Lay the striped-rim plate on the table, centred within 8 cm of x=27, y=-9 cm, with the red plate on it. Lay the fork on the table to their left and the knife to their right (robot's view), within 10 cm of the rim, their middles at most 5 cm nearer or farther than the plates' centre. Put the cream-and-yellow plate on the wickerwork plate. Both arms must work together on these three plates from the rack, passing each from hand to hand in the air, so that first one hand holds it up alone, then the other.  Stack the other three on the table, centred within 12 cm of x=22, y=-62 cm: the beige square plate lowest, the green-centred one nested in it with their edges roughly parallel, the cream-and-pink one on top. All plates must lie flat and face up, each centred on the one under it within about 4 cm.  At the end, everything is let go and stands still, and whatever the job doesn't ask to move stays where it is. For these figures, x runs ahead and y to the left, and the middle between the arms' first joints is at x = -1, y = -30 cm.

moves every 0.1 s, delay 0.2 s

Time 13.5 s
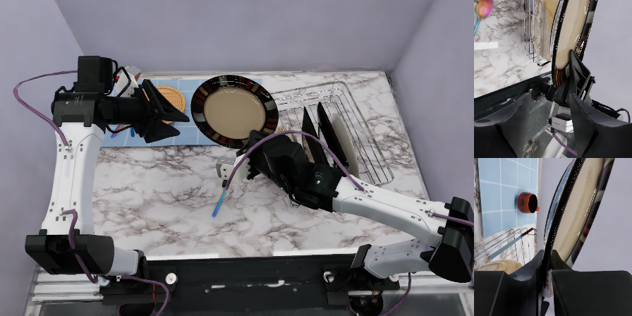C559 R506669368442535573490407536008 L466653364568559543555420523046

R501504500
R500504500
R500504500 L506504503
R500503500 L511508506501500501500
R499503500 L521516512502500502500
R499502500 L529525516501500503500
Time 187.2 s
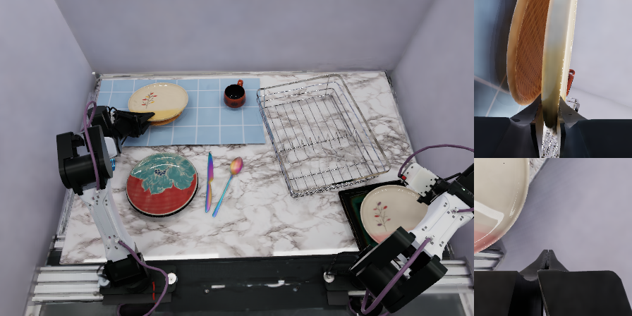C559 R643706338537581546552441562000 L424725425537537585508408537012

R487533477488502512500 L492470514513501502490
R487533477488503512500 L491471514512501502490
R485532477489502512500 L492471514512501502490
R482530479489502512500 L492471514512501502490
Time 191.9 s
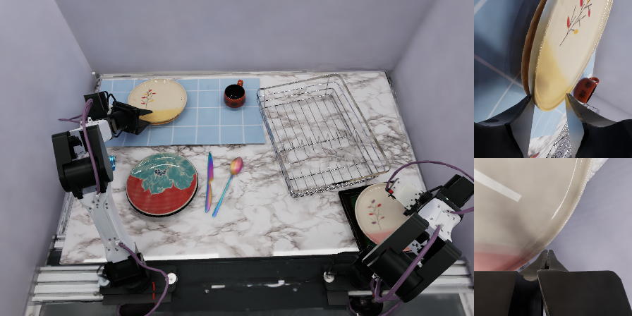C559 R641726334534587537556450566000 L420726422530562572521422559036

R479512492497502506500 L498499457489503498500
R480513491497502506500 L504503460488504497500
R480513491497502507500 L505506460486504497500
R481513490497502507500 L504507462487503497500
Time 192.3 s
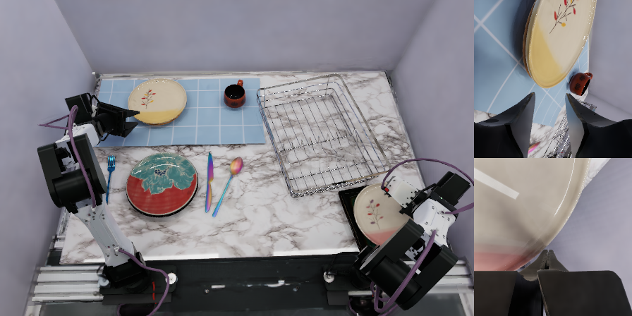C559 R639725335535586537556449565000 L414716416527560575523420556036

R483514490497502507500 L504509466487502497500
R484514490497501507500 L505512470487502496500
R484514490497501507500 L506515472487502496500
R485514490496501507500 L506516474488502496500
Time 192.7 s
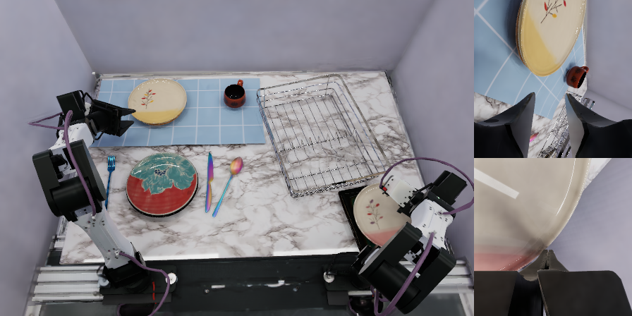C559 R638725335536586537556448565000 L413709412527560576524420555036

R485514490496501507500 L505515476488502497500
R488512490497501507500 L505514479490502497500
R492511490497500506500 L505514482491502497500
R494510491497500506500 L505513484492502497500
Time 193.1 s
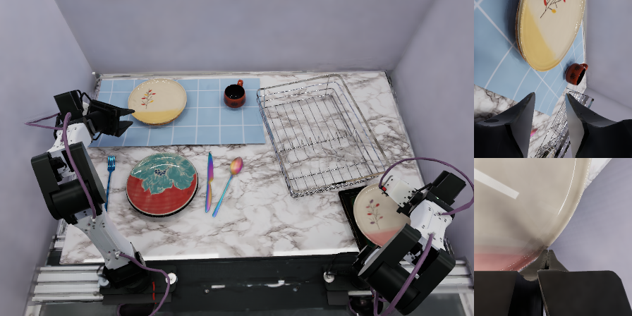C559 R637725335536585537556448564000 L413708410527560575523420556036

R495509491497500506500 L504512486493502498500
R494509492496499506500 L503512486493502498500
R495509492496499505500 L503513486493501498500
R495508492496499505500 L503513486493501498500
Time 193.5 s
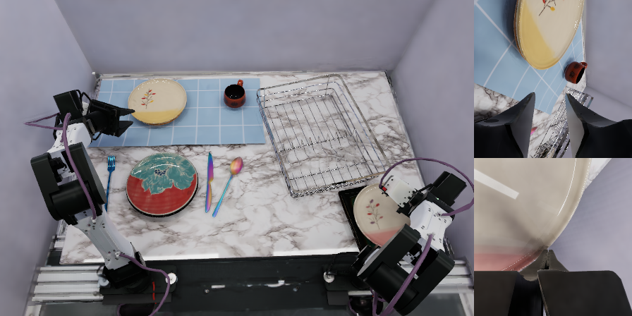C559 R637725335535585538557448563000 L414707410528560575523420555036

R495507492496499504500 L503513486492501498500
R495507492496499504500 L503514485492501498500
R495507492496499504500 L503515485492501498500
R495508492496500504500 L503515485492501498500
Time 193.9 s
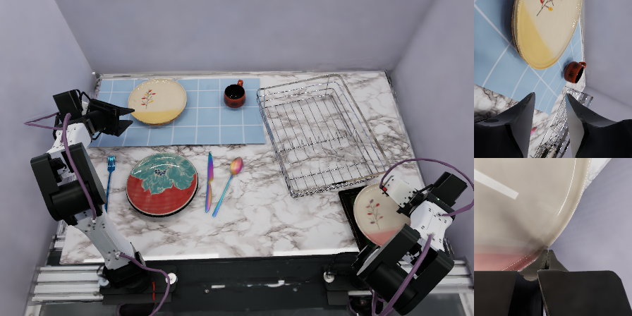C559 R637725335535585539557448563000 L414706410528559575524419554036

R495508492496500504500 L504514486492501498500
R495507492496500504500 L504513488493501498500
R495507492496500504500 L504511491494501498500
R495508492496500504500 L503508494496500499500
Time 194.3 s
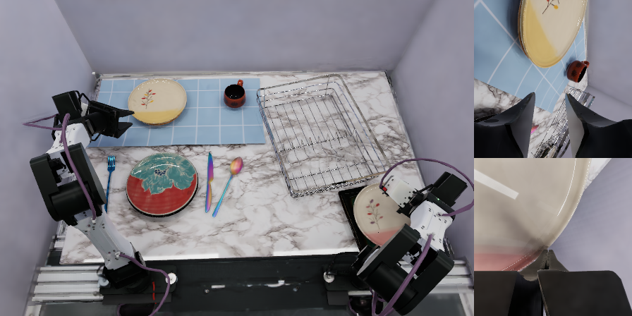C559 R637725335535585539557448563000 L413708408529561573524421557036

R495508492496500504500 L502506496
R495508492496500504500 L501504499
R495508492496500504500 L500501501
R495508492496500504500 L500499502
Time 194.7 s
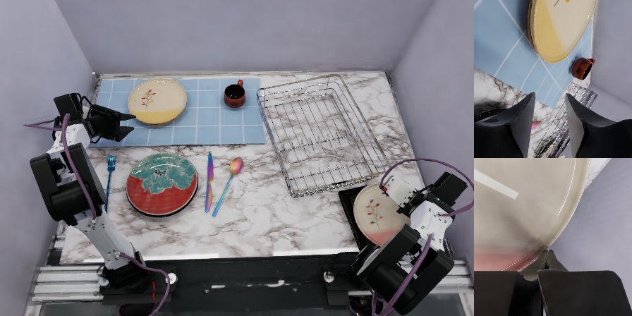C559 R637725335535585539557448563000 L414710406530564570523423560036

R495508492496500504500 L499499502
R495507492496500504500 L500499502
R495508492496500504500 L499499502
R495508492496500504500 L499499502
R495508492496500504500 L499499502
R495508492496500504500 L499499502
R495507492496500504500 L499499502
R495508492496500504500 L498499502
R495508492496500504500 L499499501
R495508492496500504500
R495507492496500504500
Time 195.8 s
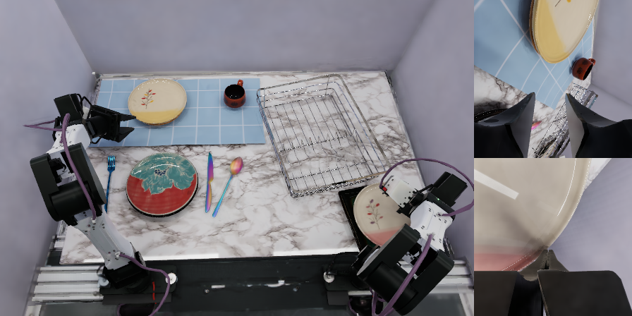C559 R637725335535585539557448563000 L414710406530564571523423560036

R495507492496500504500
R495507493496500504500
R495505494496500504500
R494504495496500504500
R493504495496500504500
R491504496496500504500
R489506495496500504500
R486507495496500505500
R484509495496500505500
R483510495497500505500
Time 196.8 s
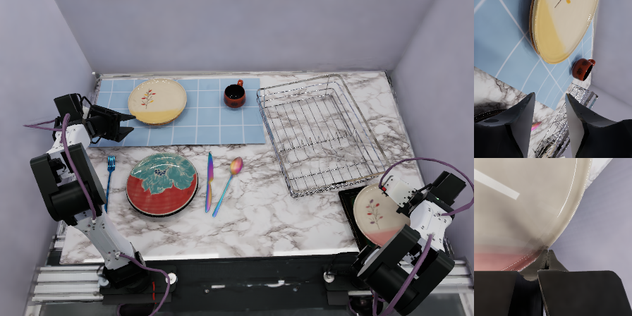C559 R637725335535586538557448564000 L414710406530564571523423560036

R487508495497501504500
R495504496
R501498497
R504494496
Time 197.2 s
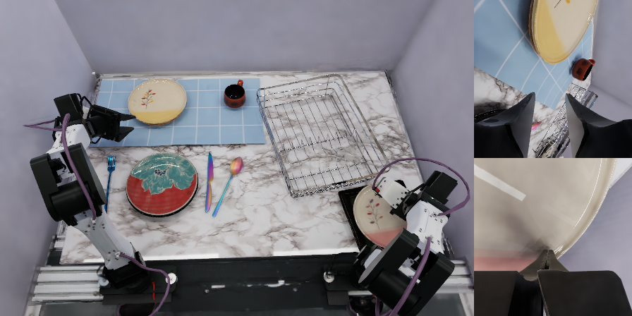C559 R632727335531588536558452566000 L414710406529564571523423560036

R505484497
R505475498
R497467501498497500500
R491459506499494498500
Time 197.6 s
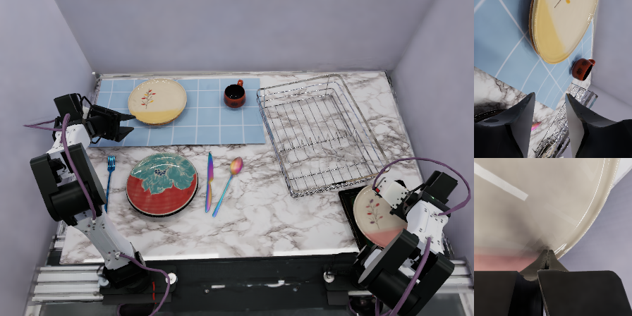C559 R631727333529590534559455567000 L414710406529564571523423560036

R479462509497487498500
R469469508494483499500
R477479504494487499500
R475483501493487499500
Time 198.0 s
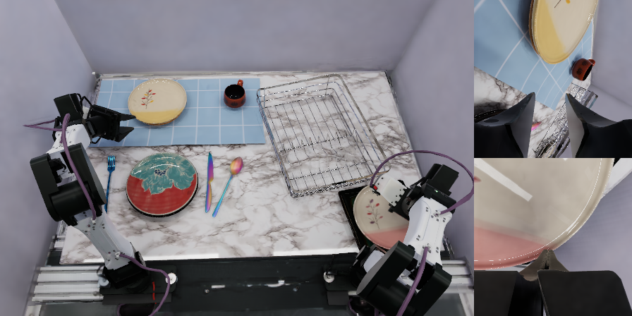C559 R625720334524592532555460573000 L414710406529564571523423560036

R474484502493486498500
R482483505496489497500
R479483506496487497500
R478484504495488498500
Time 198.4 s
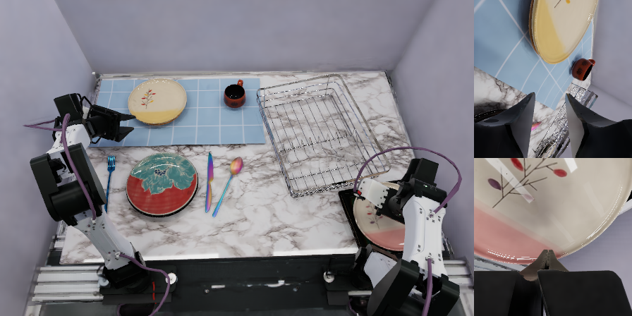C559 R613719333515596525542471586000 L414710406529564571523423560036

R469485504494483498500
R463486504493480500500
R464488501493481500500
R465490500493482501500
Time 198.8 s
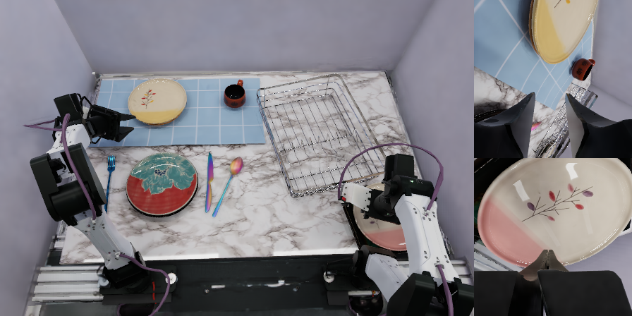C559 R602718332509598519525480595000 L414710406529564571523423560036

R465492500494483501500
R467495500494485501500
R474495503496489501500
R478496505498491502500
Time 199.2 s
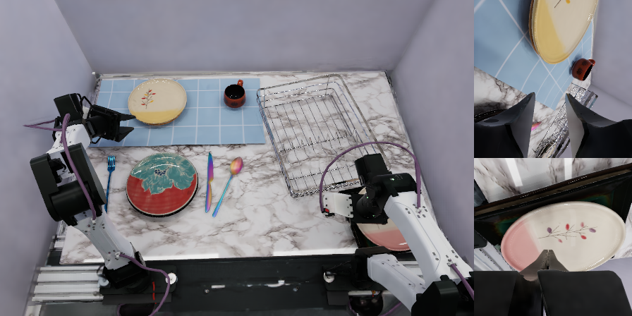C559 R590718330504599510502490599000 L414710406529564571523423560036

R481496507500493503500
R481497508501493503500
R481497508501494503500
R484497508501495503500
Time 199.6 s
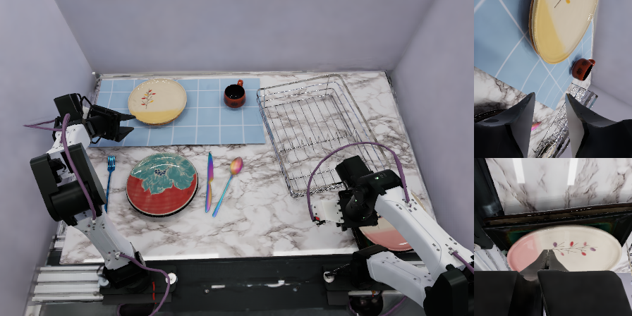C559 R584720328503600503491497600000 L414710406529564571523423560036

R486497509502496503500
R487497510502497503500
R487498510502496503500
R486499510502496504500
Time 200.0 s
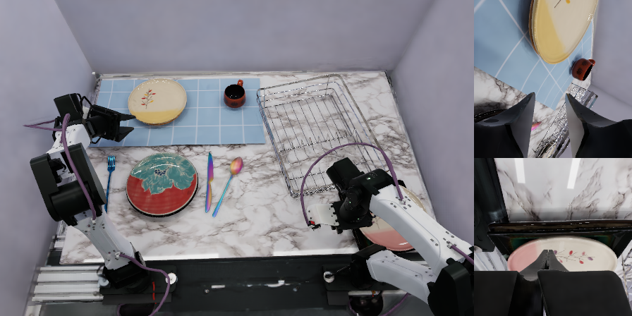C559 R580721326503600500486501599000 L414710406529564571523423560036

R487499510503496504500
R489498511504497504500
R491497512504498503500
R493497511504499503500
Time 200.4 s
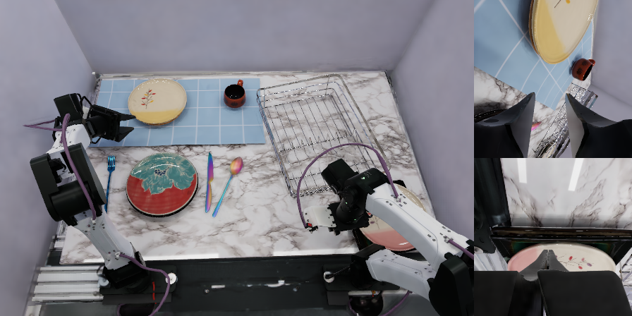C559 R578722326503600497482504598000 L414710406529564571523423560036

R493497511504499503500
R493497511504499503500
R494497511504499503500
R495497509503499502500
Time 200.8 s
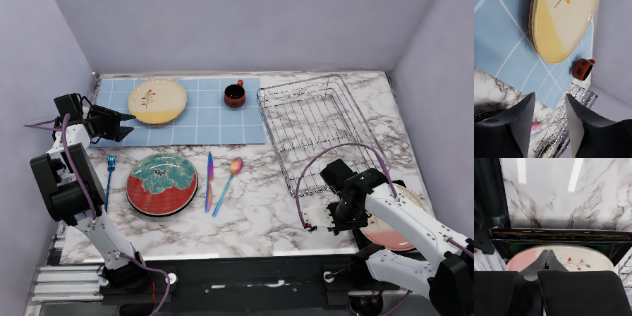C559 R578722326502600497482503598000 L414710406529564571523423560036

R496496507503499501500
R497496505
R499497503
hold
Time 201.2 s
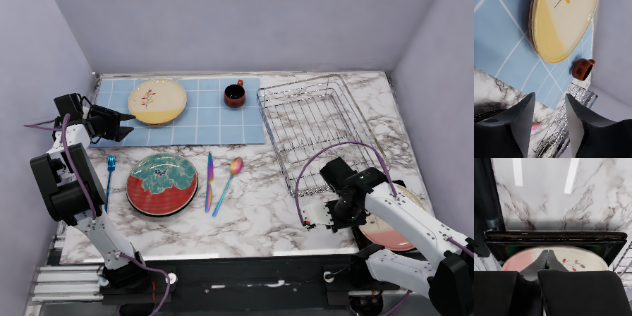C559 R576721328500600500482500598000 L414710406529564571523423560036

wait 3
R500500504
R499500509
R498500515
R498500519
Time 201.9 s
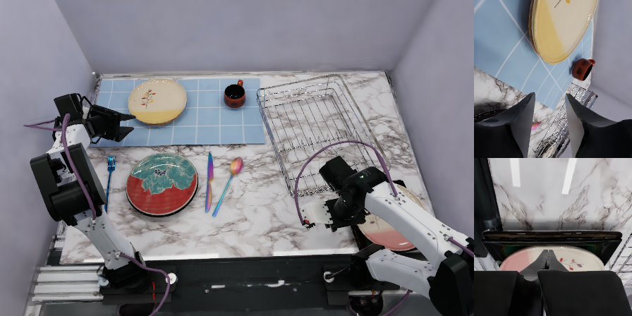C559 R576721329500600501481499598000 L414710406529564571523423560036

R499501519
R499501516
R499500514
R500499510
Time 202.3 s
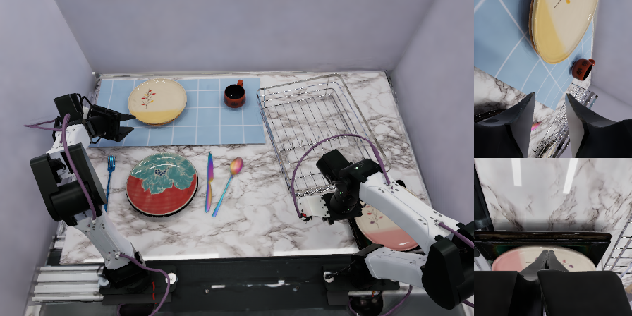C559 R574721333501600499481501598000 L414710406529564571523423560036

R501500509
R501501509
R501501511
R501501510
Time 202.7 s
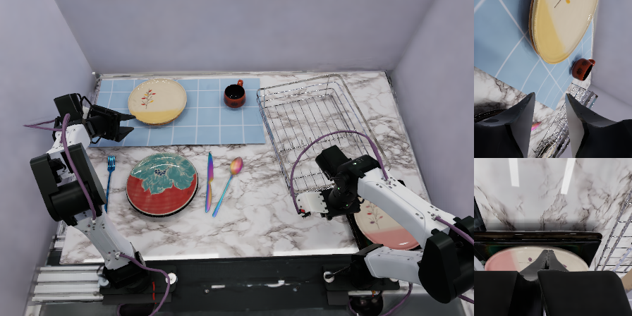C559 R574721336500600500481500598000 L414710406529564571523423560036

R501500507
R502500504
R502500502
R502501501
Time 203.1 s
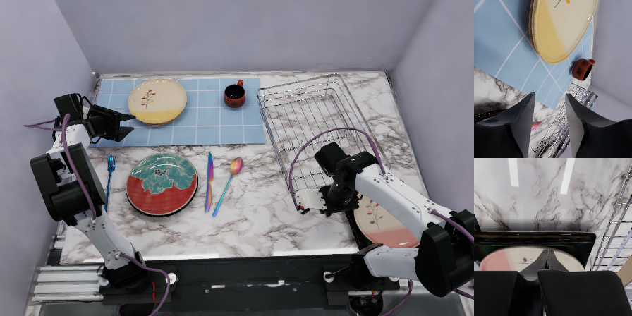C559 R573721338500600500481500598000 L414710406529564571523423560036

R503501502
R502501501
R502501501
hold
hold
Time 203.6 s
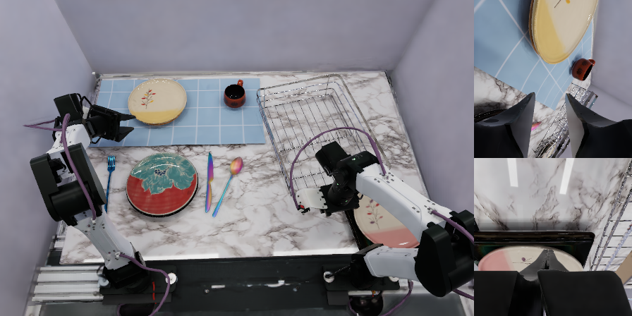C559 R574721339500600501481499598000 L414710406529564571523423560036

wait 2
R505501497498500499500
R509503495497499497500
R520506490495498493500
R529509484493497490500
R536513479490497488500
R539515474488496486500
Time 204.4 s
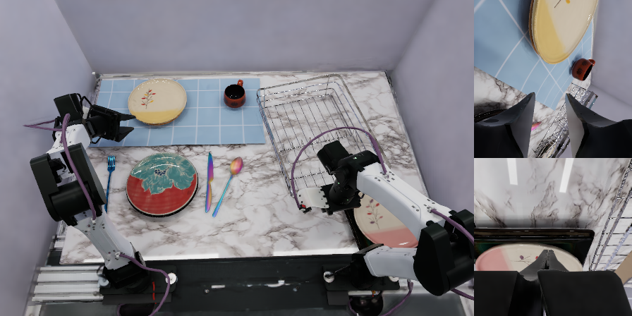C559 R576721339502600500480500598000 L414710406529564571523423560036

R531517477490496489500
R524520480492496491500
R515520485494497495500
R510520490496497497500
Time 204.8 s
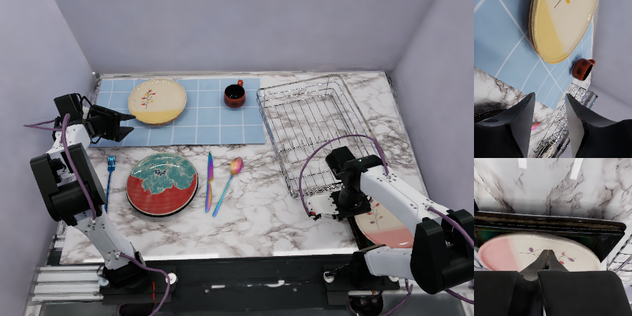C559 R585725335512599494480509598000 L414710406529564571523423560036

R505516494498498499500
R502513494
R500511494498499501500
R499510493
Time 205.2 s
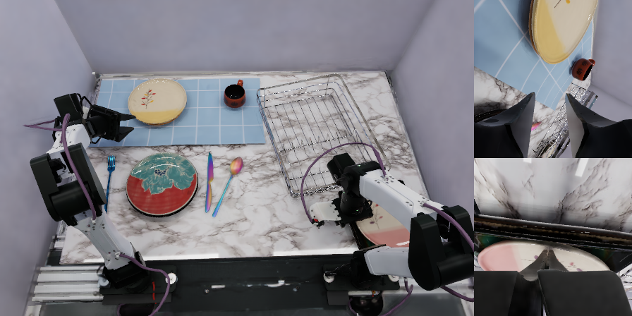C559 R588730333515598491478512597000 L414710406529564571523423560036

R497511493497500503500
R496512492497500504500
R494513491497500505500
R492514490496500506500
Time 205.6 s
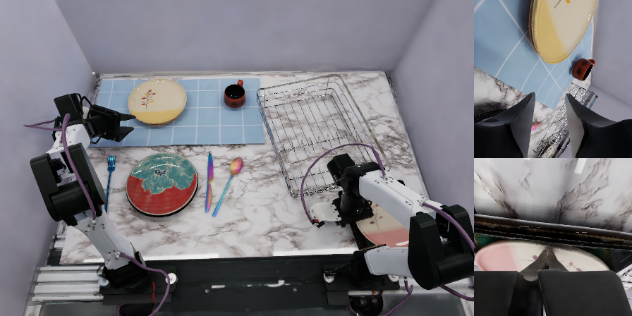C559 R589730334516598492478512597000 L414710406529564571523423560036

R489514488495500508500
R488515487495501509500
R486515485494501509500
R484515484494501509500
R482515483494501510500
R480516483494501510500
R479516482494501510500
R477515482494501511500
R477515482494502511500
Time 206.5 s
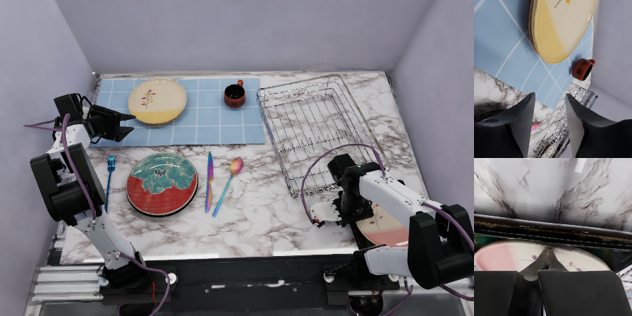C559 R589731334517598492478511597000 L414710406529564571523423560036

R476516482493502512500
R477516482493502513500
R478516483493502513500
R479516484494501512500
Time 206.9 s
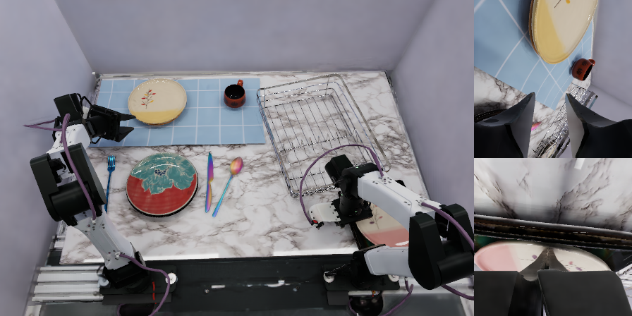C559 R589730334519598493478511597000 L414710406529564571523423560036

R481516484494501511500
R483515485495501510500
R485515486495501508500
R485514486495501508500
R486514486495500507500
R486514486495501508500
R486515486495501508500
R486515486495501508500
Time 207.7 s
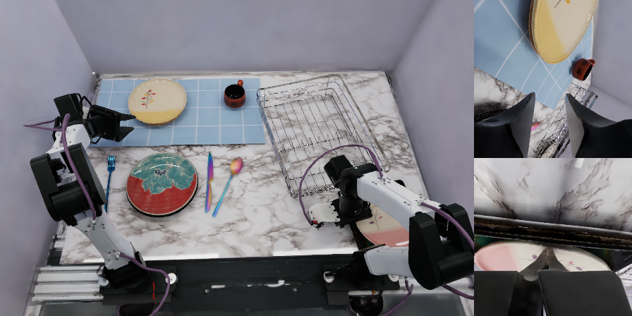C559 R589730334520598493478511597000 L414710406529564571523423560036

R486515486495501508500
R500500500500500500500
hold
hold
R498501501
R498501501
R498501501
R498501501
R498501501
R498501501
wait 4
R498501499
R497502498499500502500
R495505497499501503500
R494507495498501505500
R492509493497501506500
R490510492496501507500
R488511491496501508500
R486511490495501509500
R485511489495502511500
R483512488494502512500
R482512487494502513500
R479512485493502514500
R478512485493502515500
R476513484492502515500
R474513484492503516500
R473513483492503516500
R472512483492503516500
R470511483493503517500
R468512482492503517500
R468511482492503517500
R469512482492503517500
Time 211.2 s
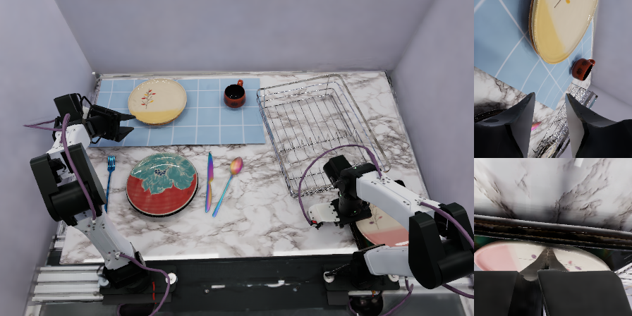C559 R589731334520598494478511597000 L414710406529564571523423560036

R470512482492503517500
R471512483492503517500
R471511483492503517500
R473510483492503516500
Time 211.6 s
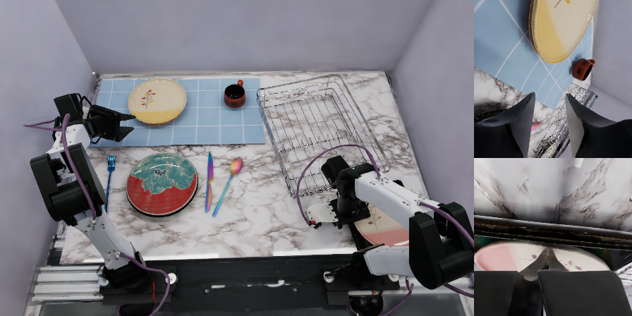C559 R588730334520598494478511597000 L414710406529564571523423560036

R474510484493502515500
R476510486493502514500
R479509487494502512500
R482508489495501510500
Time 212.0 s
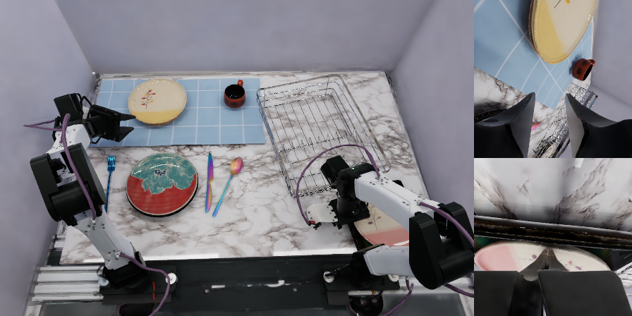C559 R587730334520598494478511597000 L414710406529564571523423560036

R485508490496501509500
R485508490496501509500
R488507491496501507500
R490507492497501505500
R491507493497501505500
R492507493497500504500
R492507493497500505500
R492507493497501505500
R492507493497501505500
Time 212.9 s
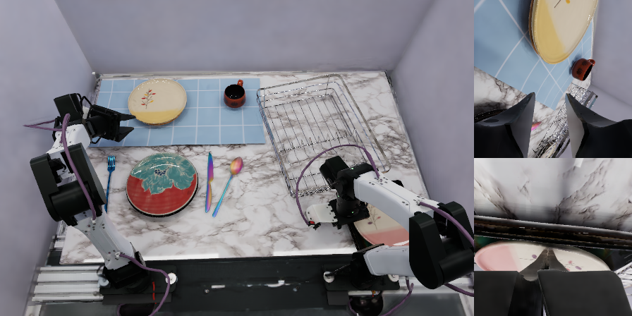C559 R587730334520598494478511597000 L414710406529564571523423560036

R492508493497501505500
R500500500500500500500
hold
R500499500
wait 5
R500496500
R502493500
R509486500501502499500
R516479498501504498500
R531476497503510498500
R543477494503514498500
R541482491501512497500
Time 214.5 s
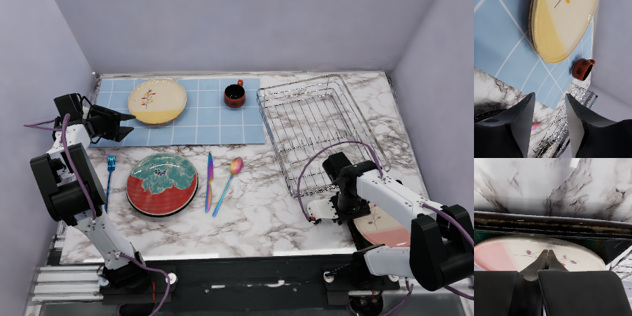C559 R588728336518598497480506598000 L414710406529564571523423560036

R541487491501511498500
R541491493502511498500
R541493494503512498500
R543494498505513498500
